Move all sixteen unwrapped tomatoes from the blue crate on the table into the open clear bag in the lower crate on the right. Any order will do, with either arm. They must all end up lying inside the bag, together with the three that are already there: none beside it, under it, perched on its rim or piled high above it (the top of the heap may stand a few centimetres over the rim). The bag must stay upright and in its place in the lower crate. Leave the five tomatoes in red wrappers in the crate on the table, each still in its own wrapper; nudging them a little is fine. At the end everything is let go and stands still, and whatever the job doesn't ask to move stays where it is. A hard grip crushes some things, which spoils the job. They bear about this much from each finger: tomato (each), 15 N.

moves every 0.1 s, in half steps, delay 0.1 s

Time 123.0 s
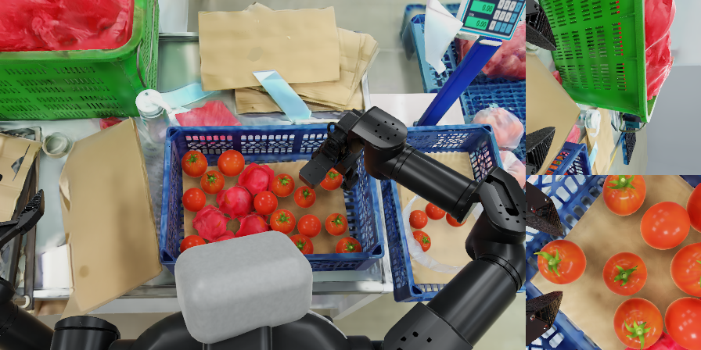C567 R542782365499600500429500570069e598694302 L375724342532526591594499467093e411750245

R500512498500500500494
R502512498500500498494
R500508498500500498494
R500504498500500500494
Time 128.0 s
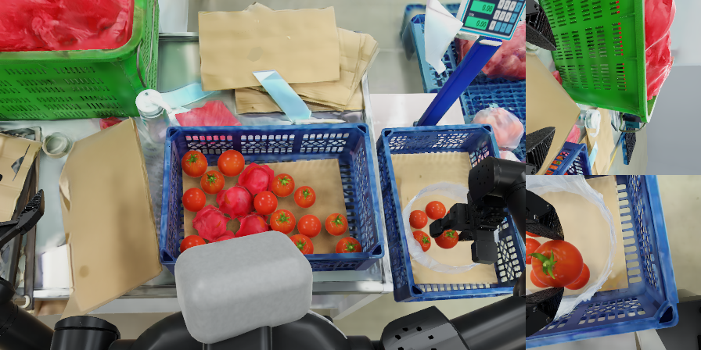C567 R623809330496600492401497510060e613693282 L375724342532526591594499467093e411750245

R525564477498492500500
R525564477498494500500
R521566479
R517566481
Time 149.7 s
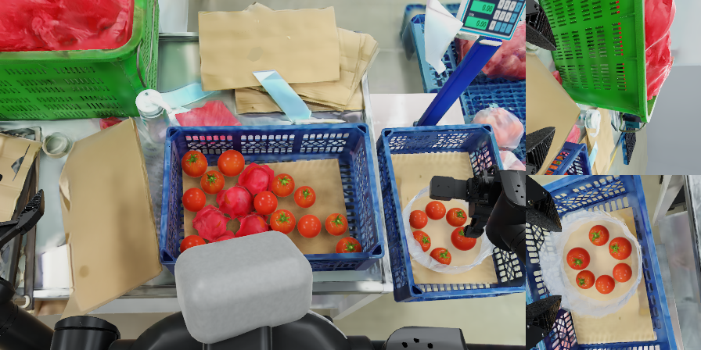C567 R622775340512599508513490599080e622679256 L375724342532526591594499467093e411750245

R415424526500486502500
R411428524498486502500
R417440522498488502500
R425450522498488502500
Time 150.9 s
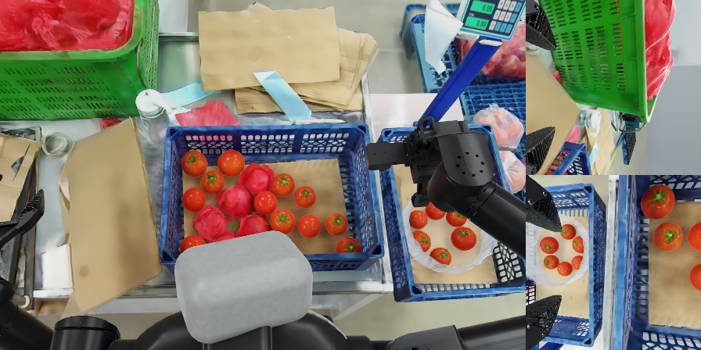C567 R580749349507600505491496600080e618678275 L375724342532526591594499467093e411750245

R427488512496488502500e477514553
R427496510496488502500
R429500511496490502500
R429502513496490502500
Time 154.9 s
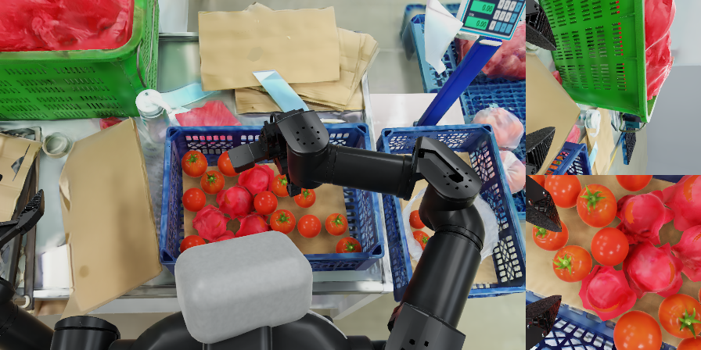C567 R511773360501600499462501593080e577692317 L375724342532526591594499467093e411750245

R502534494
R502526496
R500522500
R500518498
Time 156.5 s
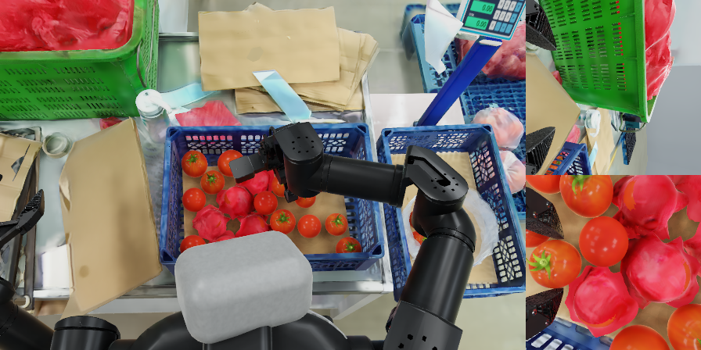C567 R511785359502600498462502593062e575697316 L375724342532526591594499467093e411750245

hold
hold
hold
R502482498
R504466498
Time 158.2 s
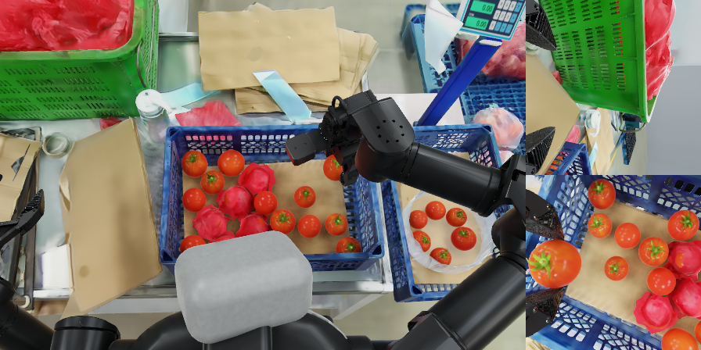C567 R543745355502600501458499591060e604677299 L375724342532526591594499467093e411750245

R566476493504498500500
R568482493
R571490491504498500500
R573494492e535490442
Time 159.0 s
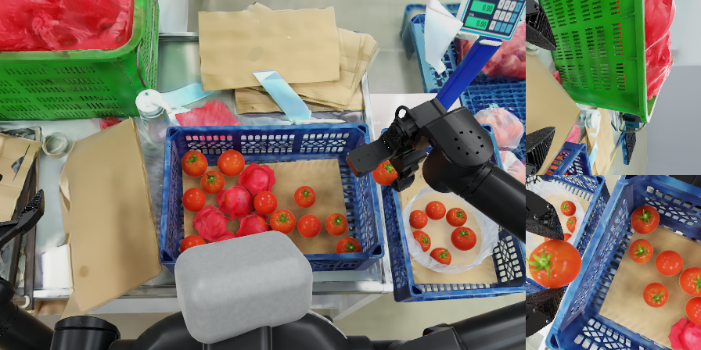C567 R570744352501600505453496588060e617675277 L375724342532526591594499467093e411750245

R567532489
R563536489502500500500
R561542489502498500500
R561544489
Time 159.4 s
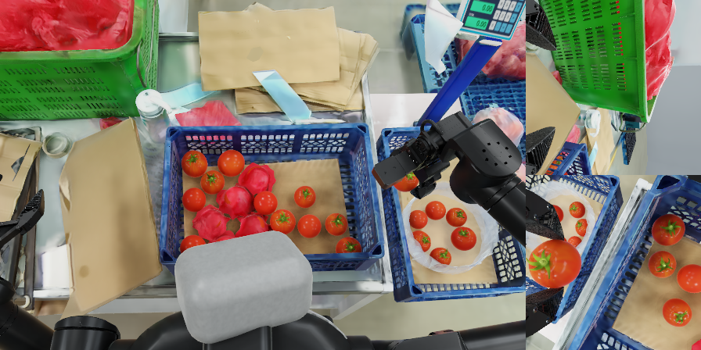C567 R582751350501600508451494587060e620677269 L375724342532526591594499467093e411750245

R559546489502500498500
R555548489502498498500
R553552489
R553552491502498500500
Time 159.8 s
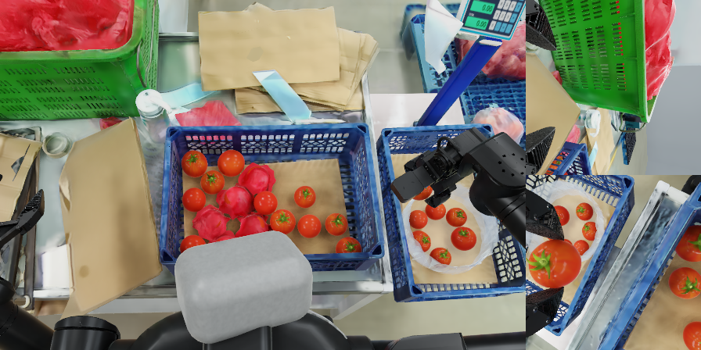C567 R592761348501600509449493586060e621678264 L375724342532526591594499467093e411750245

R551554488
R549556486502500500500
R547556488502498500500
R547558488
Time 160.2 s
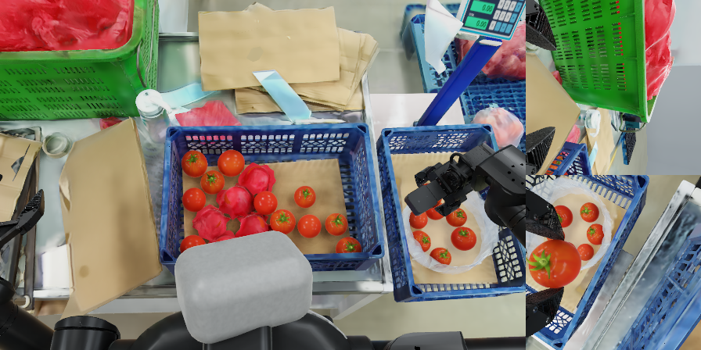C567 R601772346500599512447490584060e622679261 L375724342532526591594499467093e411750245

R547558490500500498500
R543560490500498498500
R539560490502496500500
R541562490
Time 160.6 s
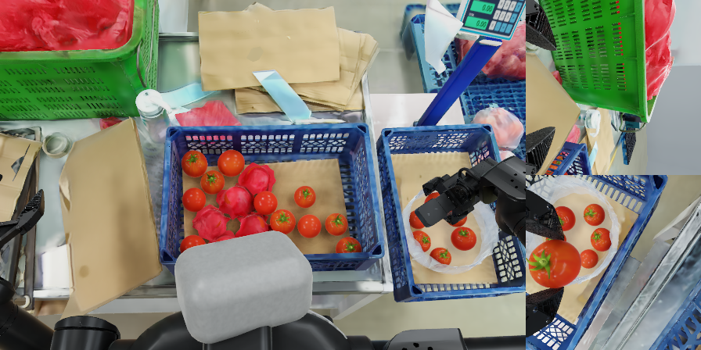C567 R609783345500599513445489583060e621681262 L375724342532526591594499467093e411750245

R539562490500500498500
R537562490500498498500
R535562490502496500500
R537564490
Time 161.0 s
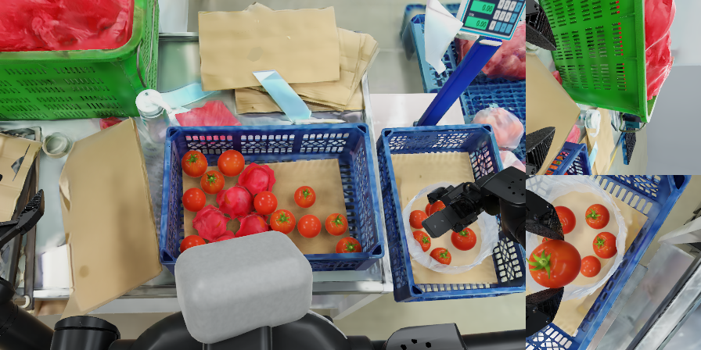C567 R616796344500599515443487581060e621683266 L375724342532526591594499467093e411750245

R537564490
R535564490500498498500
R532566492e489534519
R531568489500498498500e487538521
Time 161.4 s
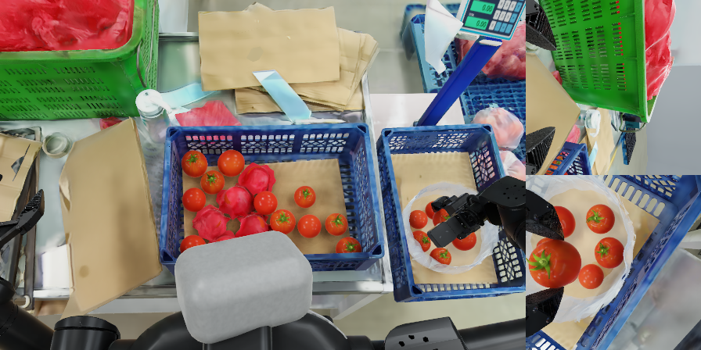C567 R623809342501599516442488580060e619688271 L375724342532526591594499467093e411750245

R528566493
R528566491500498498500
R528568491
R524566491
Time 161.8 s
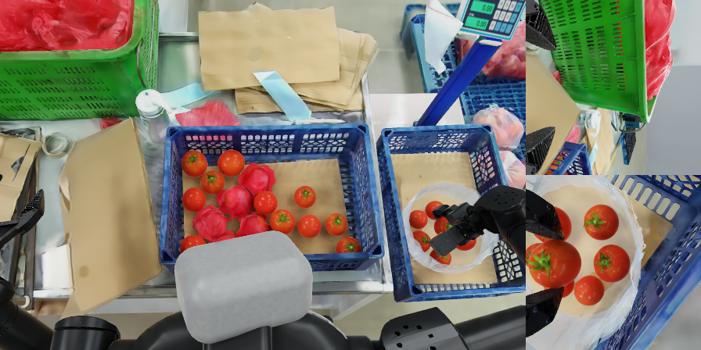C567 R628822342500598517441486579060e615695276 L375724342532526591594499467093e411750245

R518540493
R510534498
R506538504
R502540502
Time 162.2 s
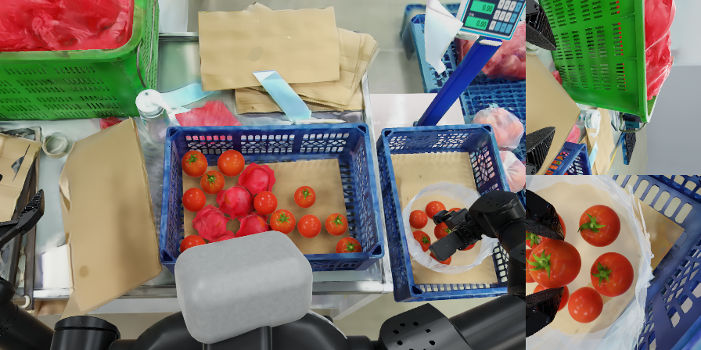C567 R630831342501599517441487579060e611701281 L375724342532526591594499467093e411750245

R506528500
R506520500
R504518502
R502516502
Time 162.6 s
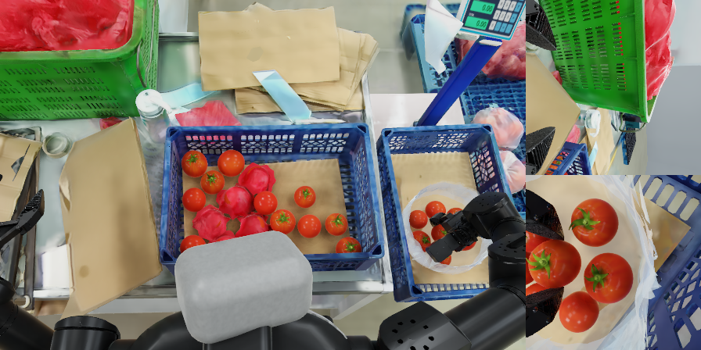C567 R630836342501599517441487579060e607707284 L375724342532526591594499467093e411750245

R502514502
R502514502
R500514502
R502514502
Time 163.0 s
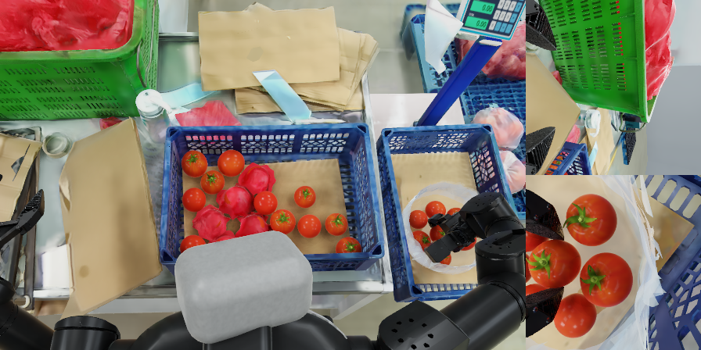C567 R630839342501599517441487579060e604710286 L375724342532526591594499467093e411750245

R502508500
hold
hold
hold
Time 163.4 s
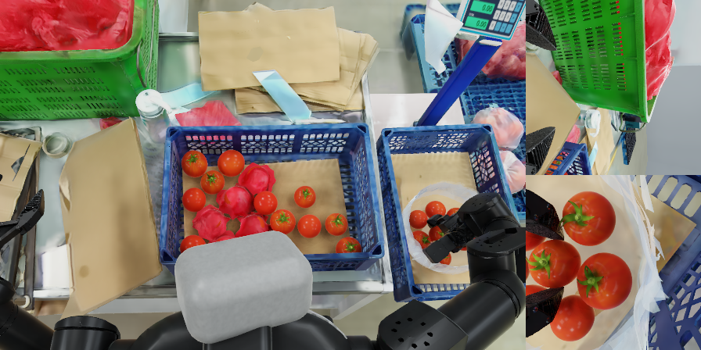C567 R630840342501599516441487580060e602712287 L375724342532526591594499467093e411750245

hold
R502498500500500500514
R502498500500500500510
R500496500500500500507
R500494500
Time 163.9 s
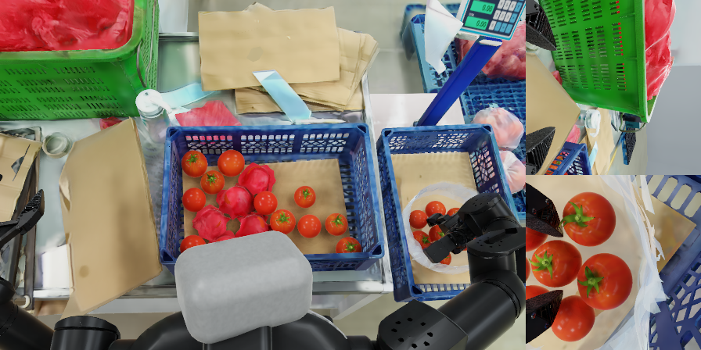C567 R631840342501599516441487580069e603711287 L375724342532526591594499467093e411750245

R498482502
R498474502
R498452500
R496436498
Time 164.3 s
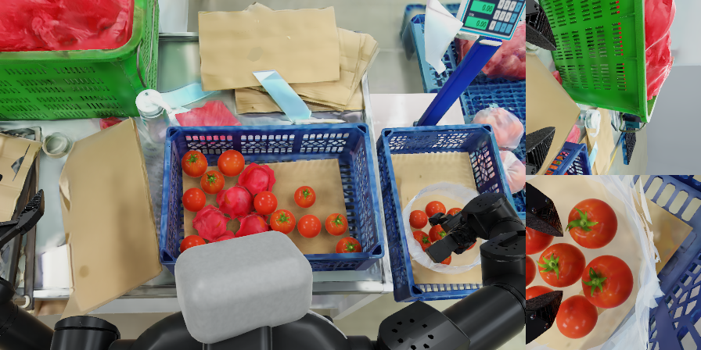C567 R631835340502599516441488580069e608705283 L375724342532526591594499467093e411750245

R494410502
R488398503
R486388507
R484386507
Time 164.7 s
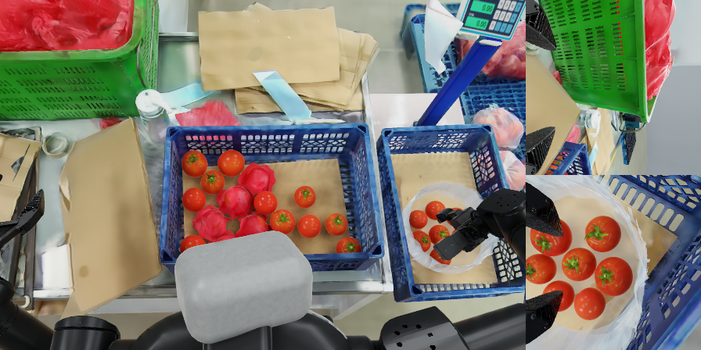C567 R630816339502599515441489580069e617692272 L375724342532526591594499467093e411750245

R482386509
R480388509
R480402509
R482416509
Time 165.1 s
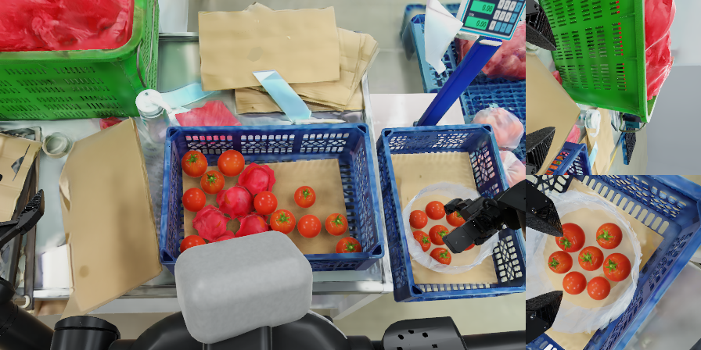C567 R627795339501599515441488580069e621683262 L375724342532526591594499467093e411750245

R484438505
R486452505
R490474504
R496490504
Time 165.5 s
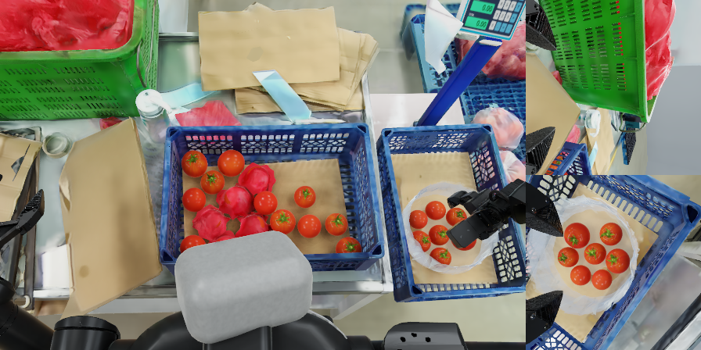C567 R625785339501599516441488580069e622680257 L375724342532526591594499467093e411750245

hold
hold
hold
R494484502502500500518
R490468502502500500518
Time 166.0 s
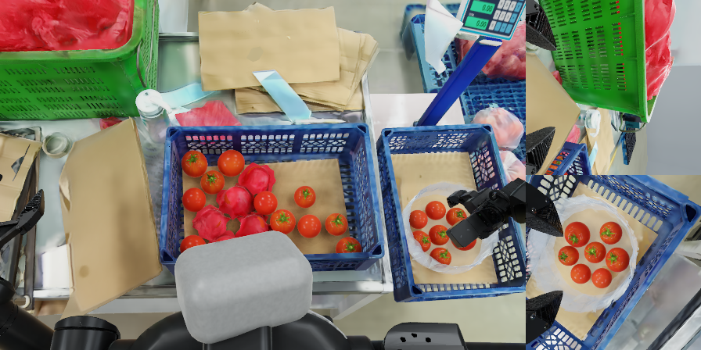C567 R624785339501599516441487580072e622679256 L375724342532526591594499467093e411750245

R478446505502496500514
R470432507500490500506
R449420512502486500500
R435414517504484500500
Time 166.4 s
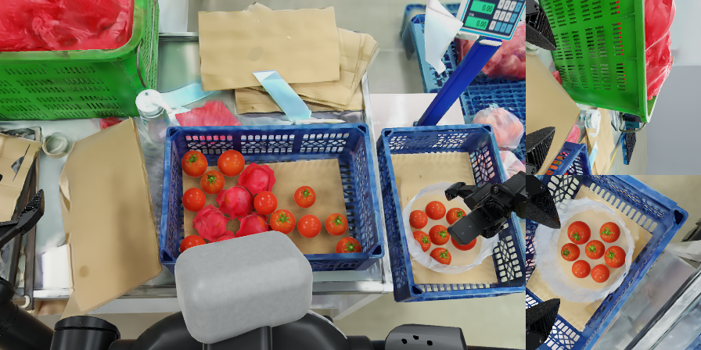C567 R619772339501599516437488577087e623677253 L375724342532526591594499467093e411750245

R423422520504480500500
R423436520504480500500
R425452518502482500500
R429462519502484500500
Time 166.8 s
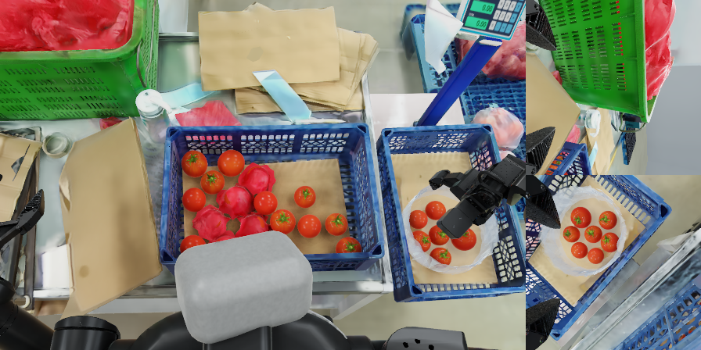C567 R604759342499599517428487568087e623676253 L375724342532526591594499467093e411750245

R431468519502486500500
R431470519502484500500
R429474519502484500500
R431478519504484498500
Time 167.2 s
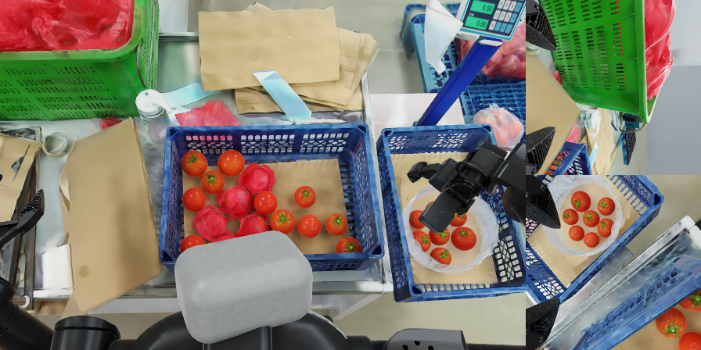C567 R591754345497598518421487560087e622677258 L375724342532526591594499467093e411750245

R429482519504482498500
R429482519502482498500
R429484519502484500500
R427486518502482500500
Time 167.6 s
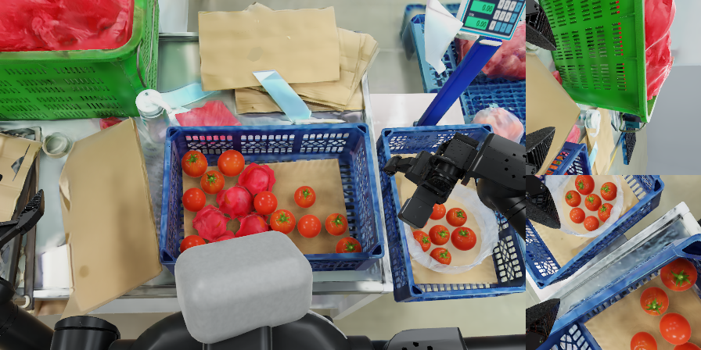C567 R577750348496598519415486551087e621677265 L375724342532526591594499467093e411750245

R427490518502482498500
R425490518502482498500
R427492518502482500500e484522549
R429494521504482500500e480526549
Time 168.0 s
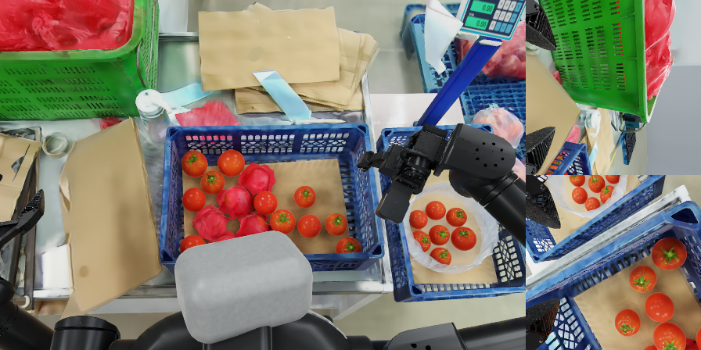C567 R563748352494598520409487539087e618679275 L375724342532526591594499467093e411750245

R427502518502484500500
R429502517502484498500
R429502519502484498500
R431502519502484498500
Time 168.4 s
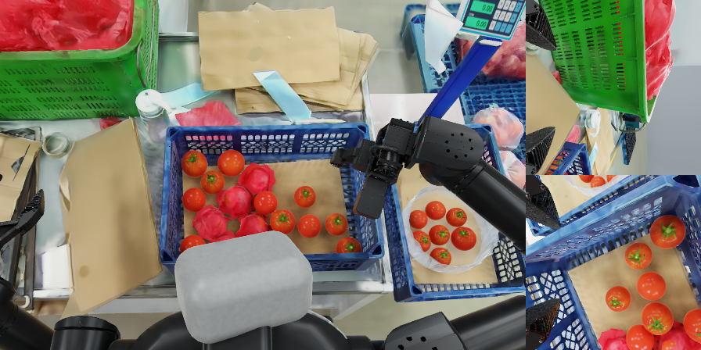C567 R548748355493598520405487528087e613683285 L375724342532526591594499467093e411750245

R429504519502484498500
R431506519502484498500
R431508519502484498500
R431508519502484498500
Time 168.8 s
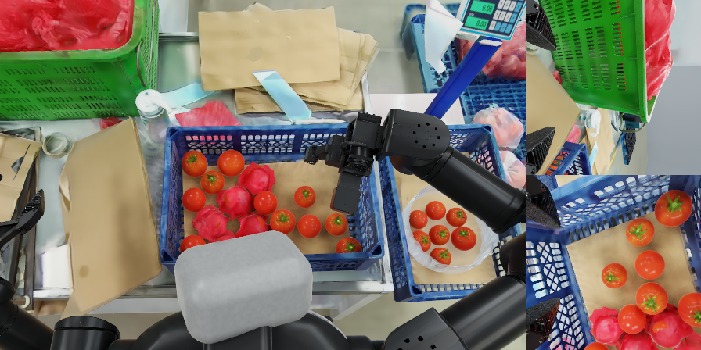C567 R534749359491597521402488517087e606686295 L375724342532526591594499467093e411750245

R429510519504484498500
R431512519504484498500
R431516517502484500500
R431516519502486498500e448522541
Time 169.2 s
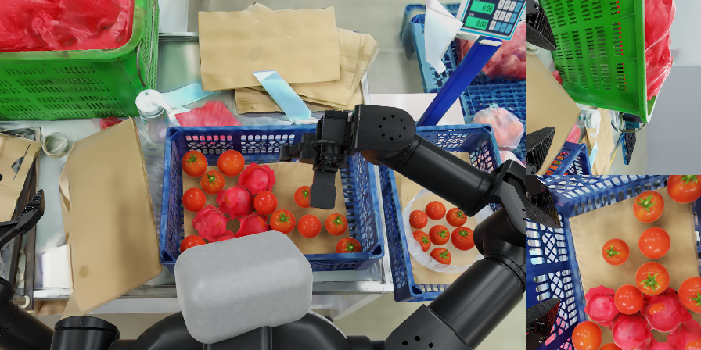C567 R520752362489597522401488506087e597688304 L375724342532526591594499467093e411750245

R433518519502486498500e444522539
R429520517502486500500
R433522519502486498500
R433526515502486498500
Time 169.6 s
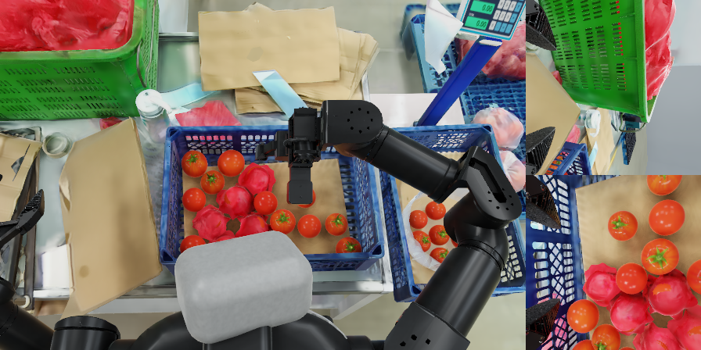C567 R506755366488597523401489495087e586691312 L375724342532526591594499467093e411750245

R435526517502488498500
R435528517502488498500
R435530517502488498500
R441532515502490498500
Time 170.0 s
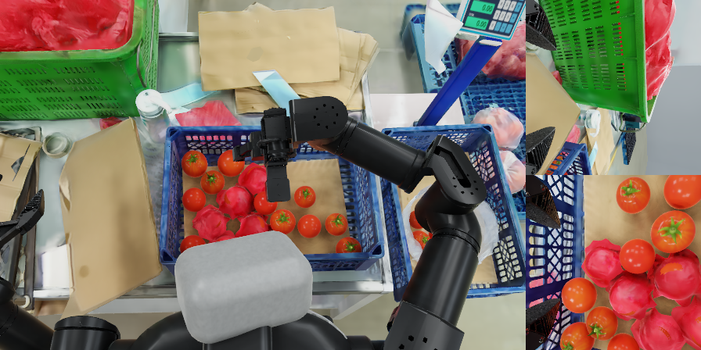C567 R493761369487596523401490486087e575693317 L375724342532526591594499467093e411750245

R465520510
R472520509500496500500
R469522511500496500500
R468524506500494498500
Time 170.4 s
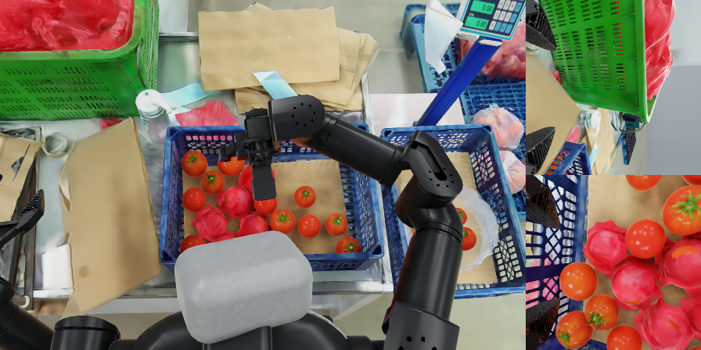C567 R486765372486596523402490483087e567694320 L375724342532526591594499467093e411750245

R476518505
R482516505e478514501
R484514505e482514501
R484514501
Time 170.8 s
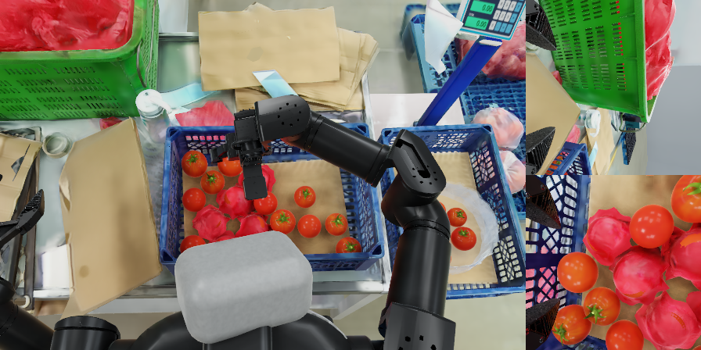C567 R482768373487596523402491481087e562695321 L375724342532526591594499467093e411750245

R486510501
R488512501
R488514501
R490512502
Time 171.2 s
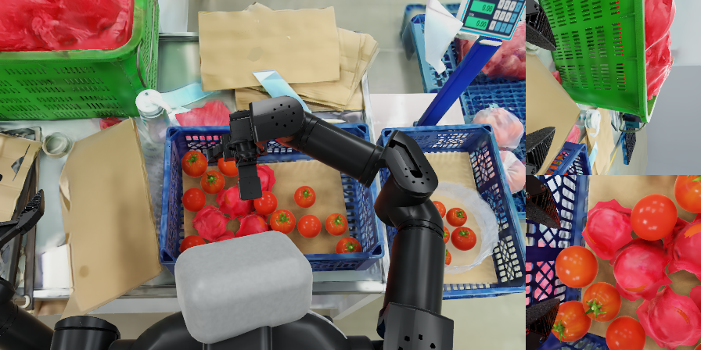C567 R479770373487596523402491481087e559696321 L375724342532526591594499467093e411750245

R494508502
R498504500
hold
hold
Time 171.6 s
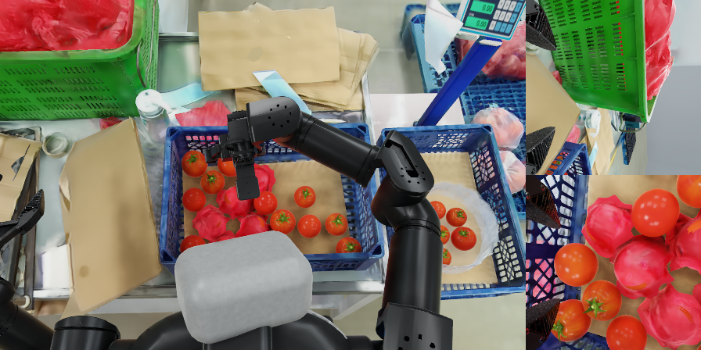C567 R479771373487596523402491481087e558697321 L375724342532526591594499467093e411750245

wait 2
R494524500
R492540502
R496534500
R498526502
R496524506
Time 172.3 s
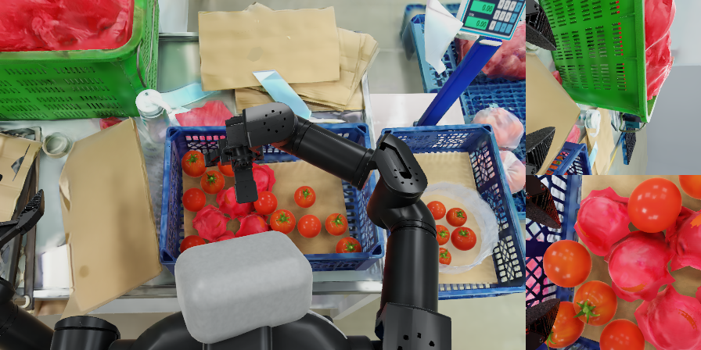C567 R477776374487596523402491481087e556699321 L375724342532526591594499467093e411750245

R498520502
R500516502500500500495
R498514504500500500495
R500514504500500500495
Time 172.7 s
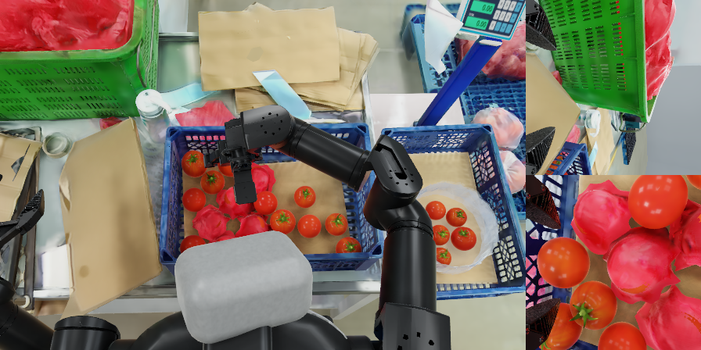C567 R477780375487596523402491481084e555700320 L375724342532526591594499467093e411750245

R498514504500500500494
R500516502500500500494
R498512500500500500494
R500510502500500500494
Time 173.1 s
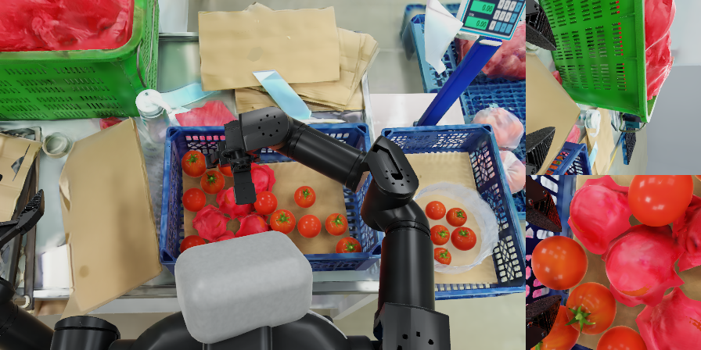C567 R477783375487596523402491481078e554701320 L375724342532526591594499467093e411750245

R498508504500500500494
R500506502500500500494
R500504500500500500494
R500502500500500500494
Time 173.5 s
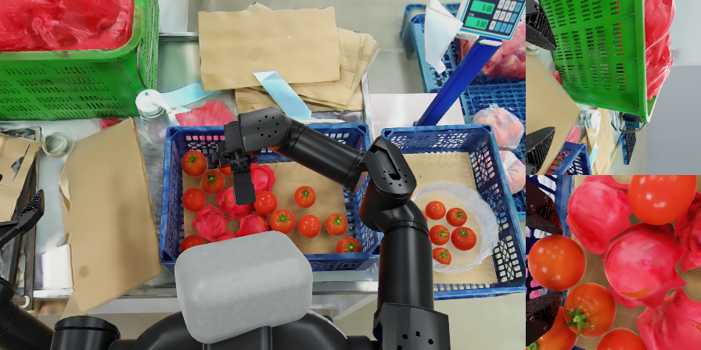C567 R476784376487596524402491481071e553701320 L375724342532526591594499467093e411750245

hold
hold
R502484496
R506468494500500500507
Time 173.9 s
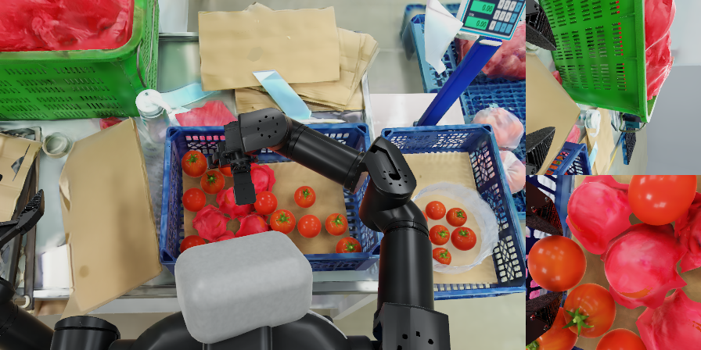C567 R477783375487596523402491481071e554700320 L375724342532526591594499467093e411750245

R508444496
R510428498
R530412495500504502500
R550402492500506502500
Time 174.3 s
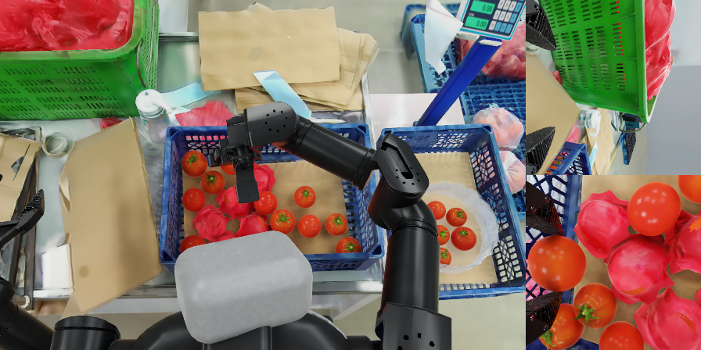C567 R481772372487597522402492481071e560697320 L375724342532526591594499467093e411750245

R566402497500510502500
R572404494500512500500
R580414492500514500500
R581420490500514502500
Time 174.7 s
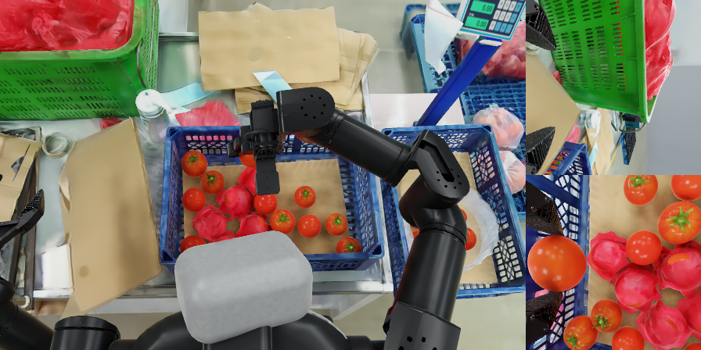C567 R496754370490597522401492490071e574692318 L375724342532526591594499467093e411750245

R576434492500512502500
R566444493500510500500
R562456493498510500500
R560460493500512500500
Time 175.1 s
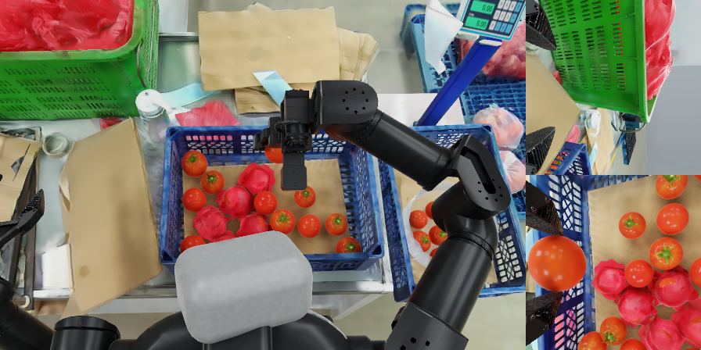C567 R510744368491597521400492498071e586687313 L375724342532526591594499467093e411750245

R564464493500512500500
R563466491500510500500e550466470
R566470493500510500500e548464466
R570474493500512500500
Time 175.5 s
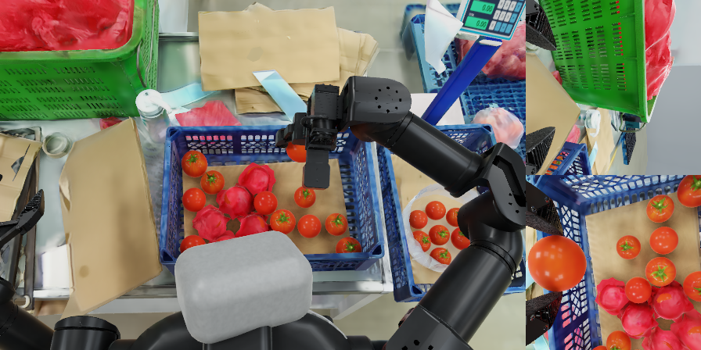C567 R523738366493598520401492506071e595683307 L375724342532526591594499467093e411750245

R571482491500512500500
R571484491500512500500
R569486491500512500500
R571490491498512500500
